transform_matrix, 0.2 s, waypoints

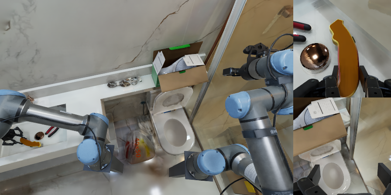R 375 -376 447, 50 -2 -86, -2 -100 1, 87. L 78 897 -89, -20 -64 -74, -95 32 -3, 35. Camera -113 24 1046, 48 2 -88, 8 -100 2
right matrix: 0.864 -0.021 0.503 0.375 -0.014 -1.000 -0.018 -0.376 0.504 0.009 -0.864 0.447; gripper: 0.087
left matrix: -0.260 -0.945 -0.196 0.078 -0.698 0.325 -0.639 0.897 0.668 -0.029 -0.744 -0.089; gripper: 0.035

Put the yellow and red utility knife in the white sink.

right matrix: 0.863 -0.021 0.505 0.375 -0.014 -1.000 -0.018 -0.376 0.505 0.008 -0.863 0.447
left matrix: -0.260 -0.945 -0.197 0.078 -0.697 0.325 -0.639 0.896 0.668 -0.029 -0.743 -0.092; gripper: 0.000
